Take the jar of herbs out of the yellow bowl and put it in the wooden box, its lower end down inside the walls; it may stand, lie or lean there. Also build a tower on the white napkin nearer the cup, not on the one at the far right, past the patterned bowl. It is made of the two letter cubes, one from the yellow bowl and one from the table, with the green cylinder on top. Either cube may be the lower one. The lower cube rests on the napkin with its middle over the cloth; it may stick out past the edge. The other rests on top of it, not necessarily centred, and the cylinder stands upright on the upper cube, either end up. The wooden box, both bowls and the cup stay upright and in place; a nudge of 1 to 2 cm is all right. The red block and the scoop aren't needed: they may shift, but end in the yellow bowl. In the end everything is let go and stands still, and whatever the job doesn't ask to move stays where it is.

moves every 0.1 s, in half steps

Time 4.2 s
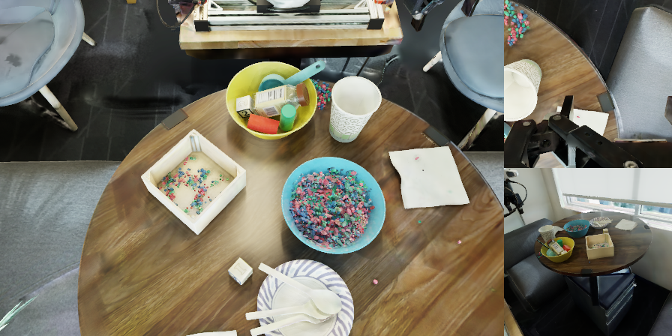C563 R577630383504600498595496530089e526534490

R484506499503512497464
R469510497506522497464
R448516493508538494466
R435520492511548491475
R431522493513552490485
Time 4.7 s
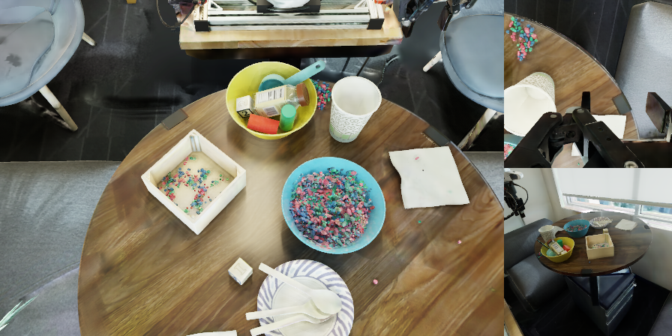C563 R570632382506600501599494513055e526534490

R429522495513554490494
R431522496513556490500
R434522496514556489500
R434522496514558489500
R435522495514558489500
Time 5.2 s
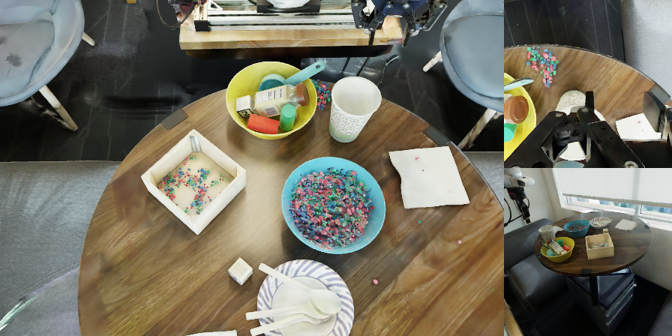C563 R556637380512599505597489479052e525534489

R435522495514558489500
R435522495513556490500
R434522493513556490500
R434524493513556490500
R435524492513558490500
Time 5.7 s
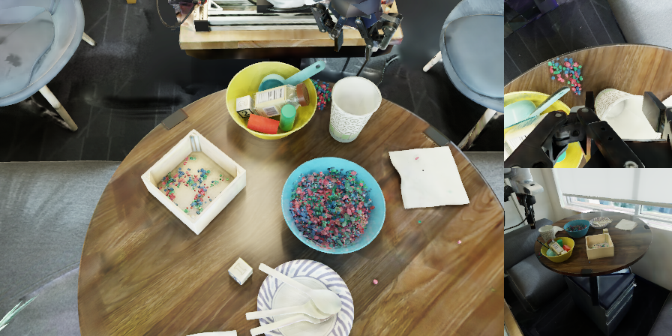C563 R542641379520598508584487447052e524534486

R435524489513558490500
R433524487513558490500
R435524486513558490500
R435524486513558490500
R433524485513558490500
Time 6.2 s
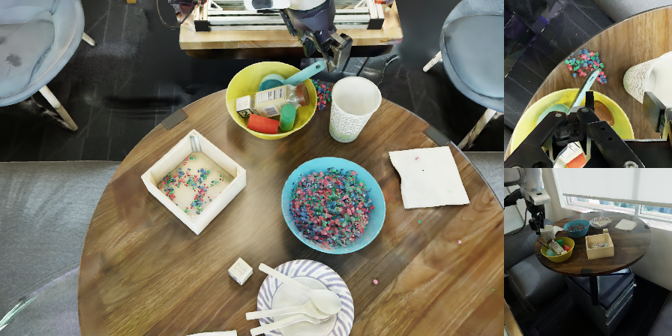C563 R529646378527596508560489421052e523534483

R433524485511558489500
R432522483511558489500
R432522483513556490500
R431522482513556490500
R436518479513554490500
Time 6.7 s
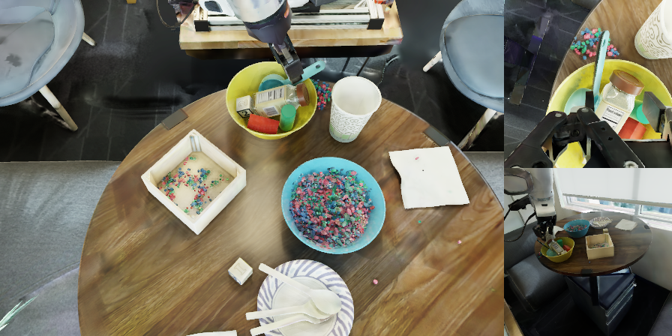C563 R515651377534594504530493405052e521534478

R443516478511548491500
R452512478508542491500
R470506479506530494500
R474504480506526494500
R479502482504522496500
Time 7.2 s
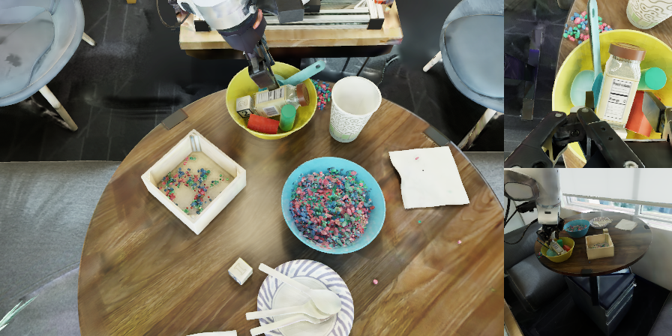C563 R508654376538593501510497401052e519535474

R479500482504522496500
R477500483504520496500
R477500483504520496500
R477502483503520494500
R480502483503520494500
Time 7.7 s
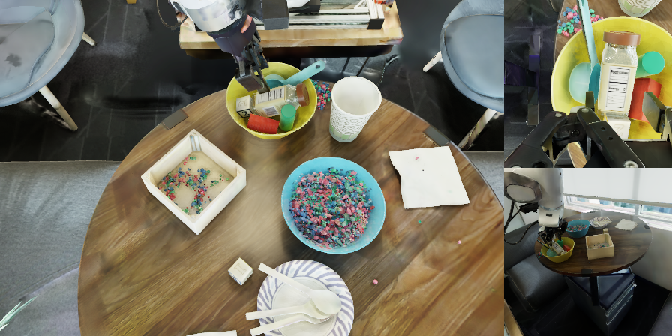C563 R504655375539592500500499400052e518535473

R484500484501516496500
R490498484501510499500
R494496486501508499500
R497494486500506497500
R497494486
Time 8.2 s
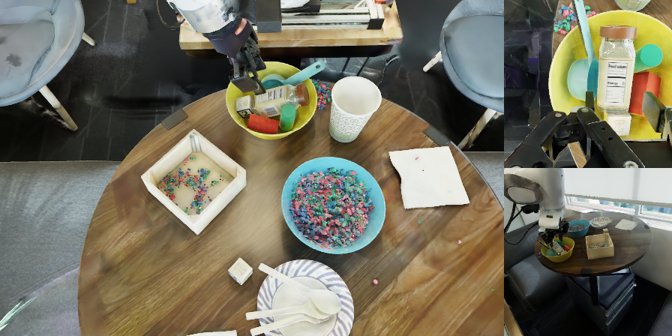C563 R503655375540592499497500400052e517535472

R497494486
R497496489
R497498494
hold
hold
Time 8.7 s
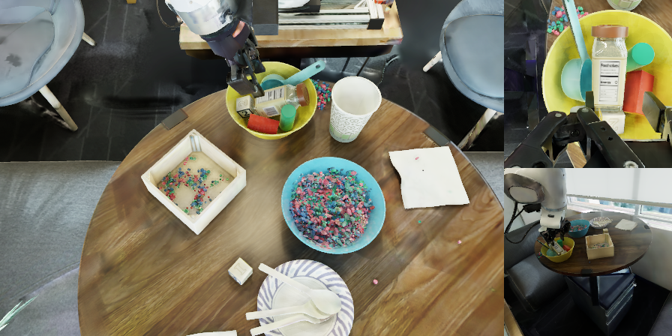C563 R502655373540591498495500400052e517535471

hold
hold
R503498503
R503498503
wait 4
R508518500500500503500
R517538500
